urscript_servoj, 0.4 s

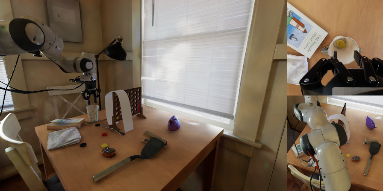R joints 41 50 -9 -67 8 118 123, 623 452 142, 1 3 -100, 100 -1 1, 48. Camera 184 -509 429, 69 69 -23, 70 -71 0
servoj([0.7202, 0.8733, -0.1494, -1.1618, 0.1339, 2.0514, 2.1467])
rq_move(117)

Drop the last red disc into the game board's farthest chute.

servoj([0.6843, 0.5623, -0.1362, -1.6702, 0.2178, 2.2828, 2.0154])
